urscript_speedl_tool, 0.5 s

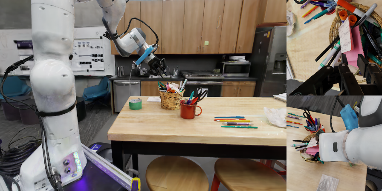R 130 123 906, 60 75 -28, -67 67 33, 25. Camera 323, 0 26 96, 100 1 0

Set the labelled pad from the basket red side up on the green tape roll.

speedl(in_tool([0.001, 0.000, 0.000, 0.00, 0.00, 0.00]), a=5)
rq_move(183)
